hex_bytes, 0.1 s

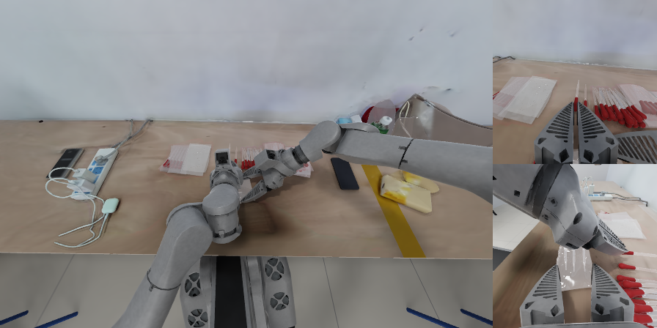R -26 545 248, -71 69 -12, -16 0 99, 81. L -83 521 352, -9 62 78, 99 0 11, 7. Base. Camera 566, -2 83 55, 100 2 0

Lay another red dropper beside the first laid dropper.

8008008008008008005A58577B9858823837802F6A800800800
